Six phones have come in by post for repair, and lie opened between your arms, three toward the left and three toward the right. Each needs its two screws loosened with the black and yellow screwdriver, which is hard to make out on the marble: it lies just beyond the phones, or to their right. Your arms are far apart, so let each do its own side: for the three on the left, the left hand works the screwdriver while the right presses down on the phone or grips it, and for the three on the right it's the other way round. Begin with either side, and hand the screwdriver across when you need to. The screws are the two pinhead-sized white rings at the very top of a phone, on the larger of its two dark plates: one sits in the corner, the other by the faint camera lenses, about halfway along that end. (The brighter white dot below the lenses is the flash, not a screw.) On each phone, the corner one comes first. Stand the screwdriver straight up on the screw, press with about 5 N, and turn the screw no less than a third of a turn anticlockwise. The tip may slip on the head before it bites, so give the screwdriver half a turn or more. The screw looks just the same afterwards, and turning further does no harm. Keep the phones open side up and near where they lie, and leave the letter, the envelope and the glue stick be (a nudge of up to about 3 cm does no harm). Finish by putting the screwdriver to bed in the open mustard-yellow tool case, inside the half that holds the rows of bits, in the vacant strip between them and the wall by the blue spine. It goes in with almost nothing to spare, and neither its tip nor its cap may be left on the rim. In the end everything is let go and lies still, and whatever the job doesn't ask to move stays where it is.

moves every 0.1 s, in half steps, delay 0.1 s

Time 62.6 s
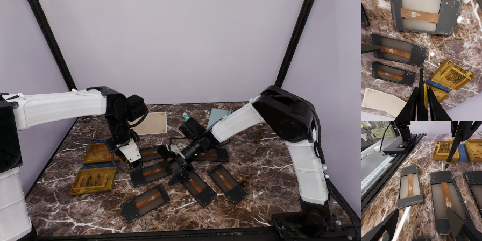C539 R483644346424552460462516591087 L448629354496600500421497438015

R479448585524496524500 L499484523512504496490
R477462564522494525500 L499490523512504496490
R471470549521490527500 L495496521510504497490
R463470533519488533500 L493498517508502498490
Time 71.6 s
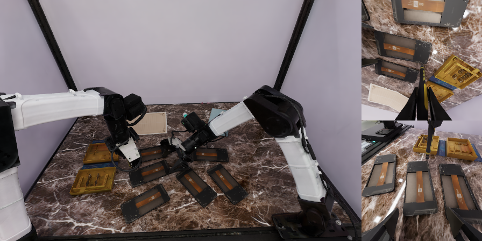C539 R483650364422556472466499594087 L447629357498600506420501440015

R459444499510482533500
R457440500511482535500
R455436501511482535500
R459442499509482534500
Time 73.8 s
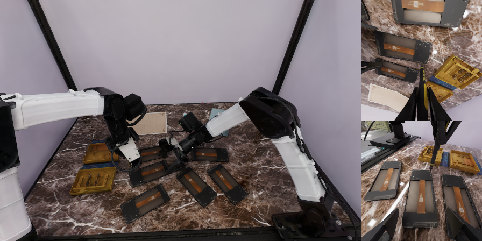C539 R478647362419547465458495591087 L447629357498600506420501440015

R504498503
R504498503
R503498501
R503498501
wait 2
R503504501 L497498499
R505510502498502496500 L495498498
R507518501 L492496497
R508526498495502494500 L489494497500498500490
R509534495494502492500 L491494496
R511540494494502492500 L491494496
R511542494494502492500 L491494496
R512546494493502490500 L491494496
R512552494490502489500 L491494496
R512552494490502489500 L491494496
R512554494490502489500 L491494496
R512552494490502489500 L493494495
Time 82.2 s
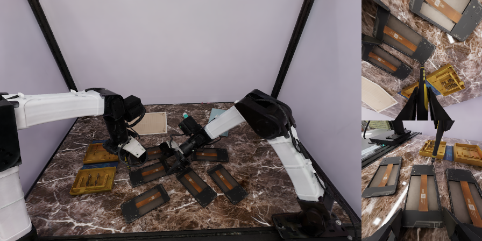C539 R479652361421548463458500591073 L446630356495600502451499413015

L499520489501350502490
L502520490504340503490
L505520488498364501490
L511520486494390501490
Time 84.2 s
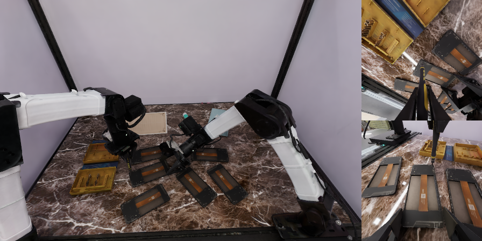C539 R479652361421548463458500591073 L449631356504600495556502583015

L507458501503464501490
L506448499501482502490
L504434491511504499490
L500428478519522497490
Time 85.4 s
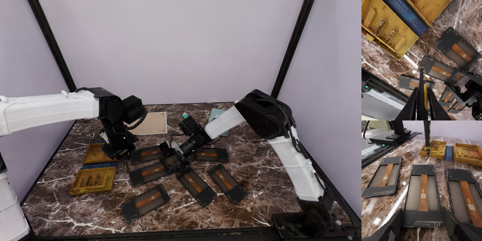C539 R479652361421548463458500591073 L449626351499600501565499576015

L504492498505572504490
L503490496505610506490
L504488495505646506490
L503486496505666506490
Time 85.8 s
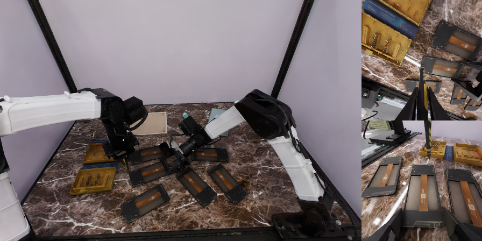C539 R479652361421548463458500591073 L449627351498600501585501552015

L504488495504676507490
L504488495504680507490
L504488495504682507490
L504488495504682507490
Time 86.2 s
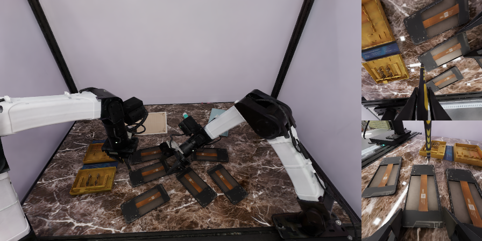C539 R479652361421548463458500591073 L450627351497600501597503478015

L504488495504684507490
L506488495503684505490
L507488496503684505490
L507488496503684505490
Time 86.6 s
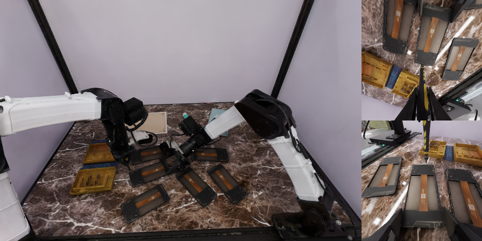C539 R479652361421548463458500591073 L449628350496600502550503414015

L507488496503686505490
L506488495503684505490
L506488495503684505490
L508488494501684506490
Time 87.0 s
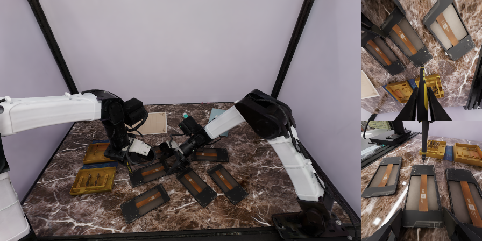C539 R479652361421548463458500591073 L449628349496600503470502405015

L508492494502638504490
L507496492503590501490
L507500492504550498490
L507500492504528498490
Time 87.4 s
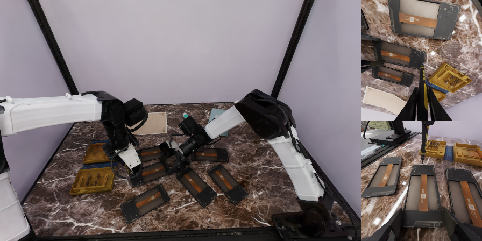C539 R479652361421548463458500591073 L448629349496600504421499438015

L508494494504518498490
L508488494505512497490
L507488492504508498490
L507486492504506498490
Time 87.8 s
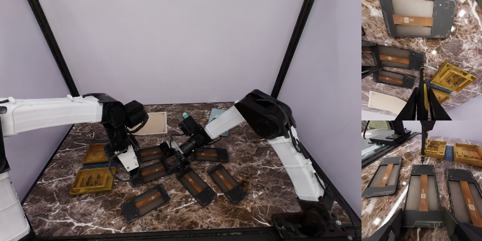C539 R479652361421548463458500591073 L448630350496600504417499444015

L507486492504506498490
L505486493504506498490
L503486494503504496490
L502488495
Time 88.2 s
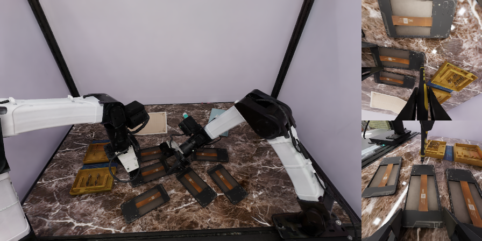C539 R479652361421548463458500591073 L448630349495600505416499446015

L502488495
L504488495
L504492498
L502496499
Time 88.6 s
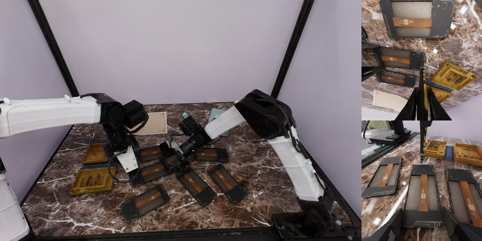C539 R479652361421548463458500591073 L449629349497600506416501446015

hold
hold
hold
hold
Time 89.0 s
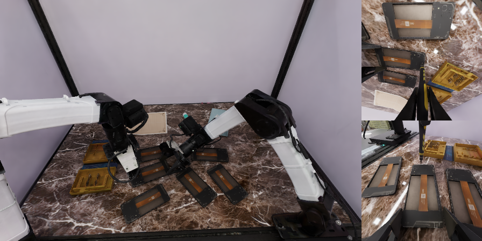C539 R479652361421548463458500591073 L449629349498600506416501447015

L501502502
L501504502
L501506502499500503490
L501508502
L500510500
L501510502
L500512500497500504490
L500514500
L500516500496500505490
L500518500496500505490
L500518500496500505490
L500518500496500505490
L500518500496500505490
L500518500496500505490
L500514500
L501506502
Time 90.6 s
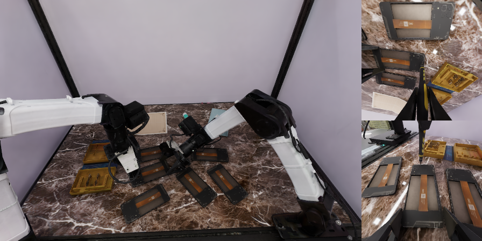C539 R479652361421548463458500591073 L449630348497600505415500447015

L501504502
L501504502
L501504502
L500504500
hold
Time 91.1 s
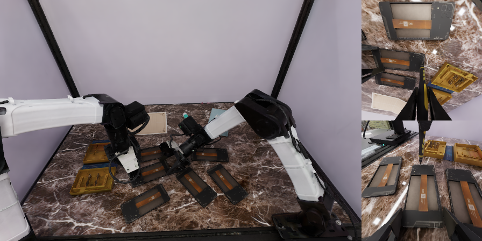C539 R479652361421549463458500591073 L449630348496600504415499447015

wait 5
L499510498
L499516498
L499520498
L499522498
L499522498500454500490
L499522498502410499490
L495522491498398501490
L493522486496406505490
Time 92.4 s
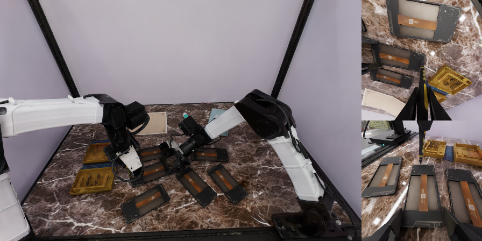C539 R479652361421549463458500591073 L449630348496600504427499431015

L495522487496392502490
L496522488499372503490
L498522488501350502490
L499522489503338501490
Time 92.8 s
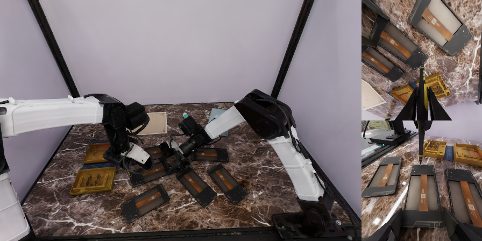C539 R479652361421549463458500591073 L449630347494600502462500408015

L504522487497362499490
L507522483493388499490
L509522486495382498490
L510522488497364499490
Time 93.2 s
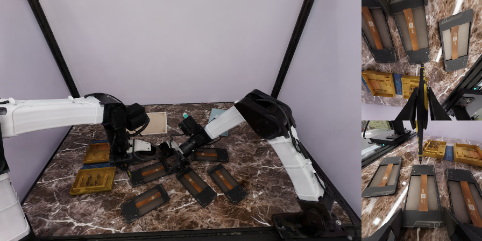C539 R479652361421549463458500591073 L449630346493600499531501405015

L509522491498346501490
L510522493501336502490
L515522494497360499490
L521522496497388495490
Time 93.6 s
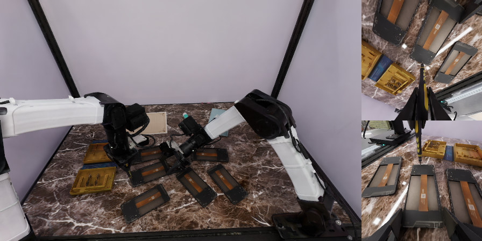C539 R479652361421549463458500591073 L450630345496600496583501444015

L517522498498382496490
L516522501498366501490
L516522501499348503490
L513522502498338505490
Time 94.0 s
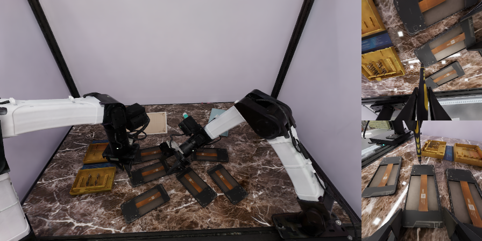C539 R479652361421549463458500591073 L451630345498600494600501497015

L515522508500362500490
L517522511503388496490
L514522511501382497490
L513522511500366500490
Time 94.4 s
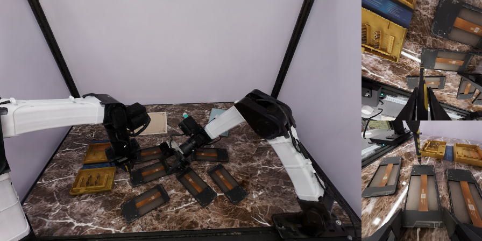C539 R479652361421549463458500591073 L452630346501600495583502556015

L510494511501392497490
L507468510504428495490
L505458506503460496490
L505448504502478499490
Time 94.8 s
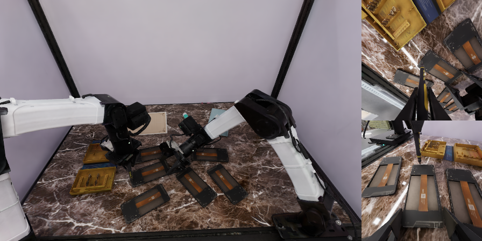C539 R479652361421549463458500591073 L453630347503600496550502587015

R500502500500502500514 L505452506503534496490
R500502500500502500509 L498462501505586497490
R502502499500502500507 L495474494507632496490
R503500492 L494478497509656495490
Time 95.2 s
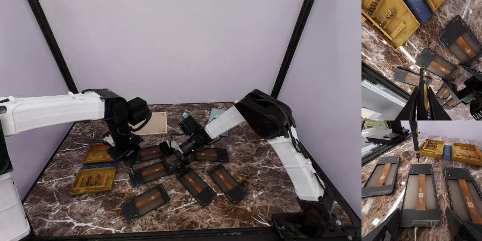C539 R479653363420549465459500591083 L454627348504600496562501578015

R495470491499496507500 L495476507509622495490
R488440490501496515500 L492474515507580496490
R484412490502496521500 L490472523507544496490
R482410491502498521500 L492470524507524496490
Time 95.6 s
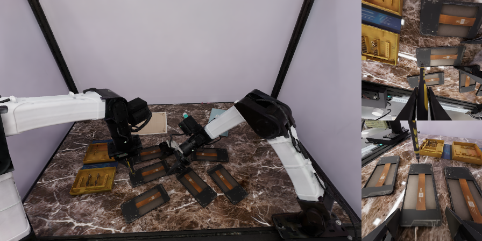C539 R479653363420549465460501592082 L454627348502600495594500535015

R475382486500496530500 L485466540508514498490
R465352484495494539500 L479462556509508500490
R464356487498494539500 L480464549509504500490
R465358484501490540500 L481468537509504500490
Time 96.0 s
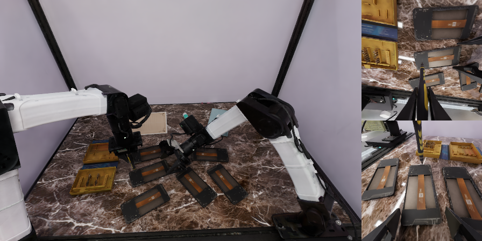C539 R479650363419548467463502593082 L454626353503600495596499528015

R469352489505488540504 L477466539508506503490
R472344494510488537505 L473462557510506502490
R476352492510488536500 L475464556510504502490
R476382510509490529500 L468466560511504503490
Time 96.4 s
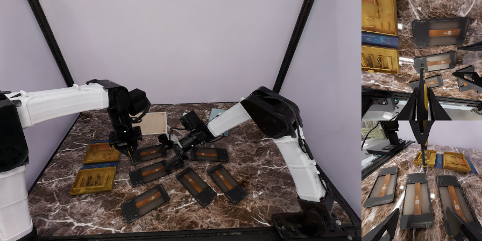C539 R477643364416544469465499594086 L453625358503600496597498526015

R475418526507494521500 L465464559510506506490
R476432544507498517500 L465464572512508505490
R479442558507500514500 L459470582513506507490
R487456566507504510500 L455482582511508508490
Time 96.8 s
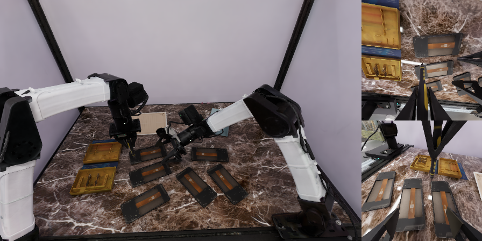C539 R475639369414543471466496594086 L450624367502600498597499524015

R488460567509504509500 L457488581511508508490
R489466562510502506500 L457494583511510508490
R490472555510500506500 L456494584512510510490
R489466535509498509500 L464486561511508508490
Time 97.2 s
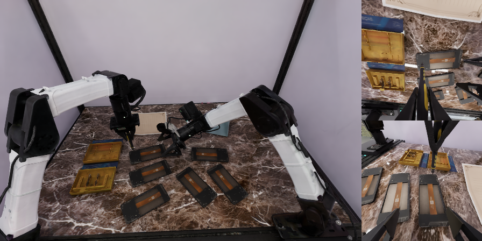C539 R475643379415547477473497596086 L446627379499600499598501521015

R491470527506496508500 L472478537510552506490
R491472525506496508500 L478470514505598506490
R486472525506496511500 L484464508505638506490
R487474523506496511500 L485466510505654506490
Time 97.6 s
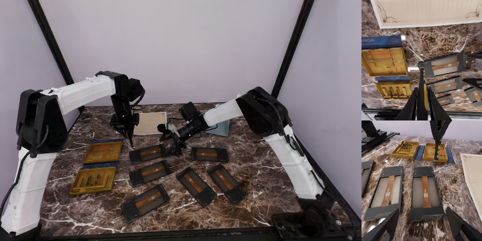C539 R476647383417551479475499597086 L444629384497600499600503505015

R487462514505494513500 L486466512507622505490
R483454511506494515500 L486466512506626503490
R480446508507492519500 L485468510506638503490
R480444508507492519500 L487468509505656504490
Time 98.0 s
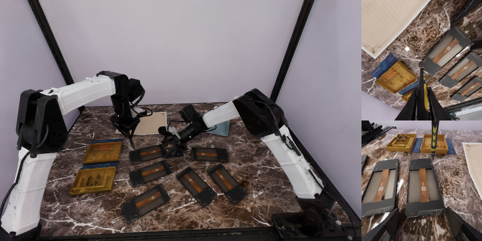C539 R478653385419554479477502597086 L444629384496600499583503445015

R479448507507492519500 L487470509505668504490
R479448507507492519500 L486470507503672505490
R480446506507492517500 L486470507503676505490
R480446506507492517500 L486472507503676505490
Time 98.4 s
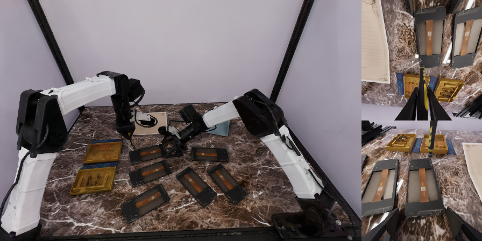C539 R478653385419554479476502597086 L444629383496600500514501401015

R480446506507492517500 L487472509503678505490
R480446506507492517500 L486478507505630504490
R481448503507494517500 L488484506505584502490
R485454501504494516500 L488488506507542501490
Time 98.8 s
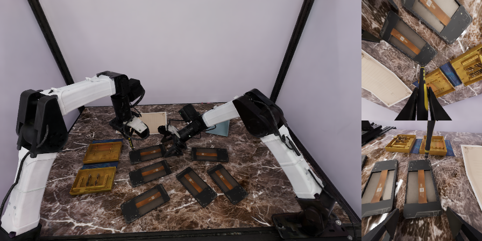C539 R477652386418554480476500597086 L443630383495600501444498417015

R489464497502494512500 L489486508509522500490
R492468497503496510500 L489484508509510500490
R494472501502498508500 L489486508509504500490
R495476503503498505500 L489486508509502500490
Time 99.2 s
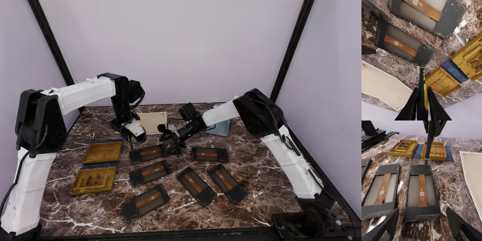C539 R476650386416550478474499597086 L443631382495600501433497425015

R497480504 L489486508509502500490
R497482504 L489486508508500498490
R499486503 L489486508509500500490
R501490502 L489486508507500501490
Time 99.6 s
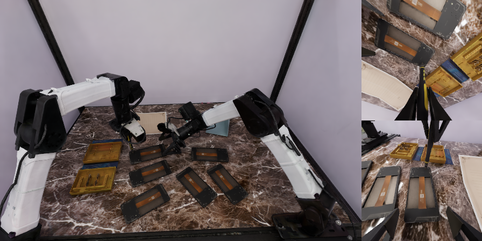C539 R475648386416549477473498596086 L443631382495600501433498426015

R501496502 L489486508506500499490
L491486509
R502506499 L491486509
R504508498 L493486508
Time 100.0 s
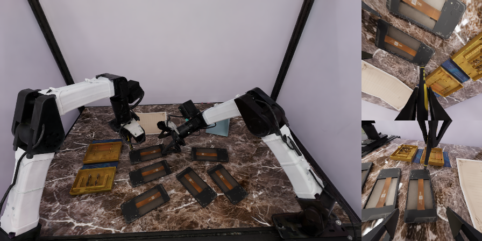C539 R475646386415548478473497596086 L443631382496600502432499427015

R504508498 L493486508
R502506499 L495486507
R502506499 L497488504
R500506500 L504488495
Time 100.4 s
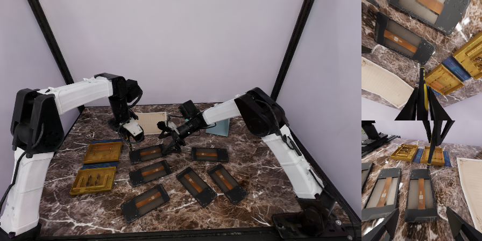C539 R475646386415548477473498596086 L441630384495600504433500426015

R500506500 L507488492
R500504500 L509490491
R500504500 L507492492
R500504500 L508496494
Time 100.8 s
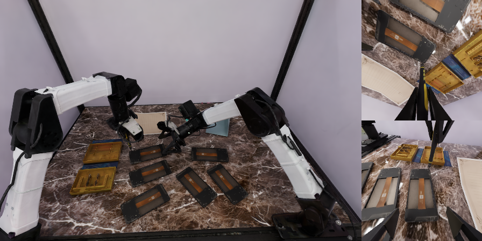C539 R475646386415548477473498596086 L440629384495600505433501426015

R500504500 L506500495
R500504500 L504502495
R500504500 L504502495
R500504500 L504502495
R500504500 L504502495
R500504500 L504502495
R500504500 L503502496
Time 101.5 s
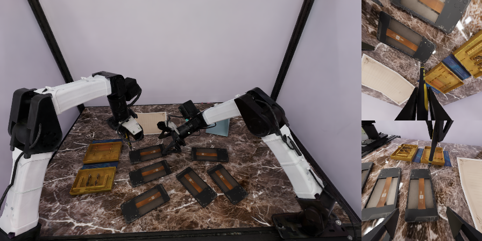C539 R475646386415548477473498596086 L441629384496600505433501426015

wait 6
R497510504 L498500501
R494516505499502498500 L496500502
R494520505 L493500504501498502490
R495526503496502497500 L491498505
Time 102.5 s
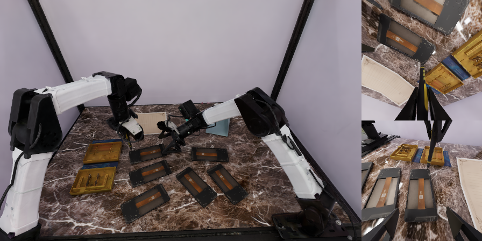C539 R475646386415548478473497596086 L441629384496600505433501426015

R497534499495500496500 L491500505
R499534498494500497500 L491500505
R501536497493500495500 L491500505
R502536495493500495500 L491498505
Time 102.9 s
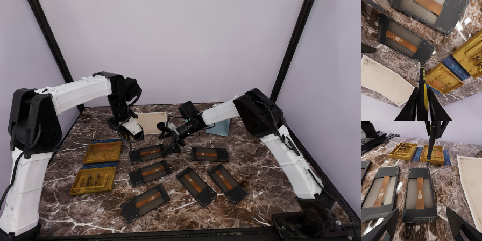C539 R475648387416549478473498596086 L441629384496600505433501426015

R502534495493500495500 L491500505
R503536494493500495500 L493500504
R503536494493500495500 L495500503
R502532495493500495500 L495498503
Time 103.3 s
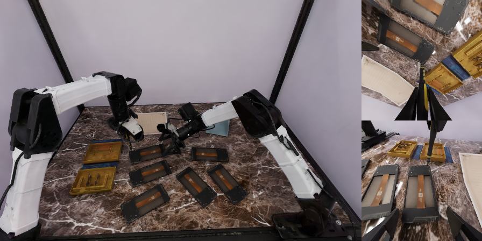C539 R475650387416549477473499596086 L441629384496600505433501426015

R502528495494500497500 L495500503
R502524495495500496500 L495500503
R502522495495500496500 L495500503
R502522495495500496500 L496500502
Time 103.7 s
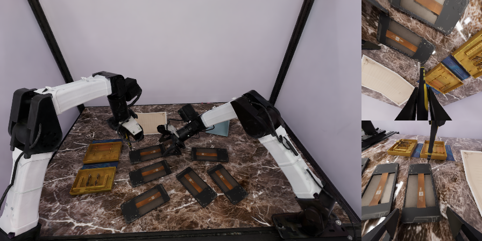C539 R475652386416550477473500596086 L441629384496600505433501426015

R502522495495500496500
R502522495495500496500
R503516496
R501510497
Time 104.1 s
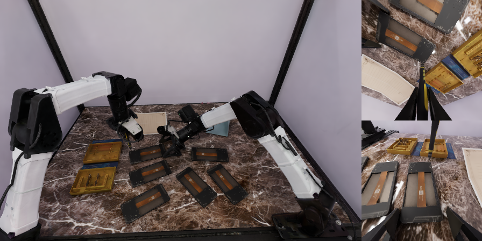C539 R475653386417550476473501596086 L440629384495600505433501426015

R503508496
R503508496
R504508498497502499492
R504506498497502499492
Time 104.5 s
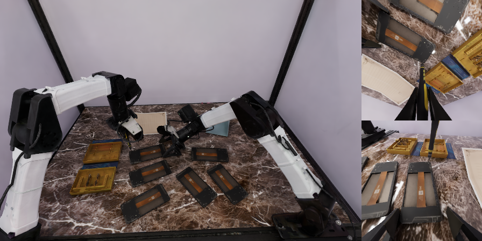C539 R475653386417550476473501596085 L440629384495600505433501426015

R503506496497500499478
R503504496497500499483
R503504496499502498489
R503504496499502498490
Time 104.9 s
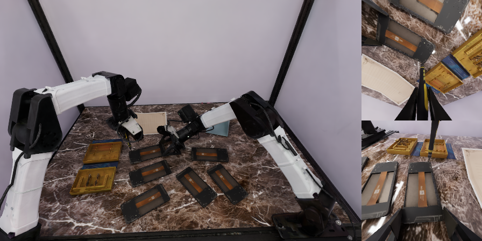C539 R475653386417550476473501596073 L440629384495600505433500426015

R503504496499502498490
R504504500
R504504500
R504504498
R504504498
R504504498
R504504498
R504504498
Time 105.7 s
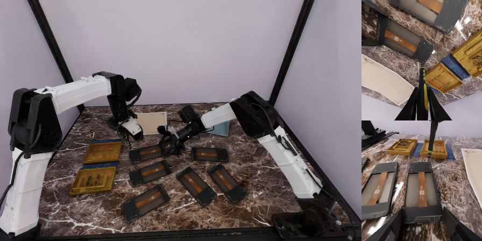C539 R475653386416549476473501596073 L440629384495600505433500426015

R504502498
R504504498
R504502498
R504502498 L499498503
L496498505
L495500507
L494502510
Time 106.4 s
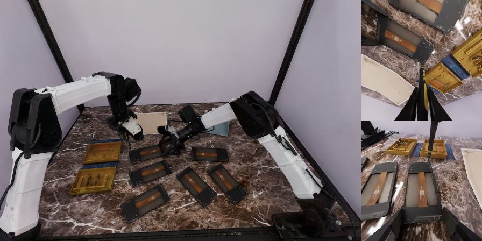C539 R475653386416549477474501597073 L440629384495600505433500425015

L496504509
L499504507
L501506506498502501490
L502508504
